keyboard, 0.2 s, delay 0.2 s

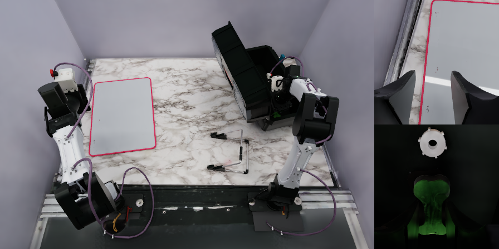R 405 910 611, -8 95 31, 96 -1 26, 26. L -404 714 529, -18 43 89, 98 1 19, 42. Camera 946, 0 86 51, 100 0 0

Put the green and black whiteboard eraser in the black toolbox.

R> f1 x11
